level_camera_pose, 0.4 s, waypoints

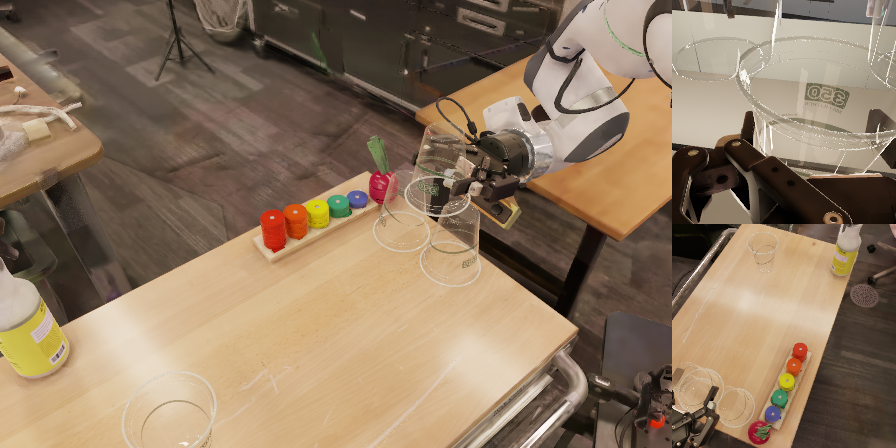R 135 461 581, -81 -24 -54, 56 0 -83, 78. Camera 620, 0 69 72, 100 0 0
R534615395419476446556500417078

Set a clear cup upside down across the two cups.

R533614396420476445556504417078
